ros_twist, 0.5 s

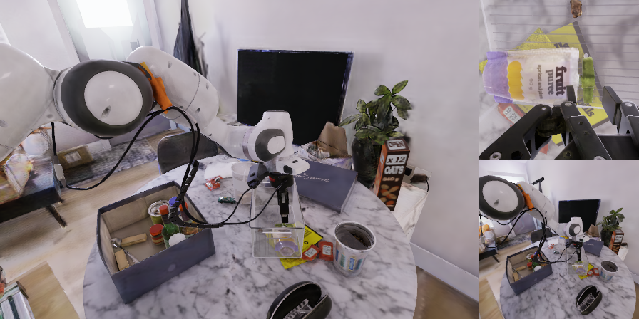R 703 -141 54, -13 -18 -98, 82 54 -21, 34. Camera 179 -436 601, 65 59 -48, 64 -76 -7

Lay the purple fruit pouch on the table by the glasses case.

twist: {linear: {x: 0.006, y: 0.003, z: -0.049}, angular: {x: 0.00, y: 0.00, z: 0.00}}
gripper: {position: 0.033}
